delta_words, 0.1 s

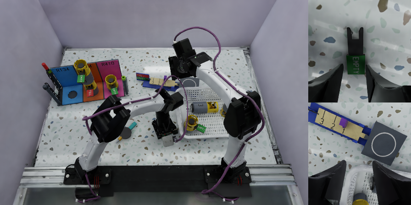R 120 795 594, -12 81 58, 97 -2 23, 45. L 48 943 361, 14 91 -40, -95 2 -30, 41. Camera 967, 0 87 49, 100 0 0

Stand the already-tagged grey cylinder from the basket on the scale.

R right 22 down 27 near 28 tipnear 4 ccw 11 tipright 1 open 9 L left 3 down 4 tipleft 1 close 26
